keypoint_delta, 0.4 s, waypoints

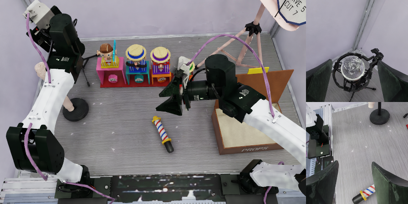R 0 645 364, -97 23 9, 13 16 98, 51. L -378 573 611, -73 2 68, 66 -23 71, 69. Camera 957, -3 87 49, 100 4 0

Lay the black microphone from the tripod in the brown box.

R508459500501471473484445485 L484512508499496501495499493
